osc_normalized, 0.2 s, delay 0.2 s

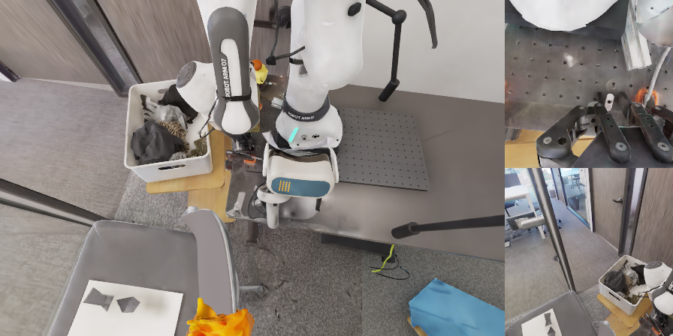R 144 93 223, -42 -6 -90, -14 99 0, 28. Camera 72 482 935, 7 -39 -92, -99 -17 0

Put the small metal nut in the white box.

[-0.001, 0.002, 0.001, 0.000, 0.000, 0.000, 0.36]
